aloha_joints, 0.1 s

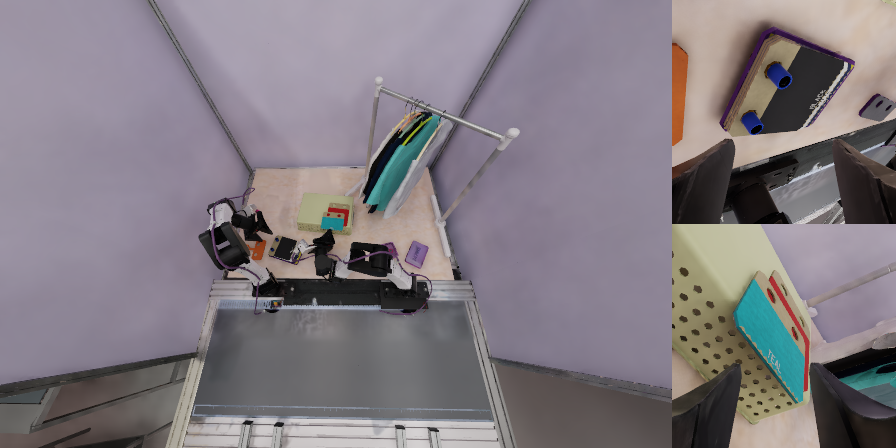R joints 80 127 55 75 73 -64, 239 62 108, 99 12 0, 6 -50 86, 50. L joints 31 96 69 -71 30 15, 235 358 108, 15 -49 -86, 27 -82 51, 69. Camera -164 -15 962, 47 3 -88, 1 -100 -3
[0.538, 1.668, 1.204, -1.245, 0.516, 0.261, 0.75, 1.391, 2.211, 0.953, 1.315, 1.267, -1.109, 0.54]

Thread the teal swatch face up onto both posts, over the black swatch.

[0.538, 1.668, 1.204, -1.245, 0.516, 0.261, 0.76, 1.390, 2.207, 0.956, 1.291, 1.268, -1.105, 0.54]
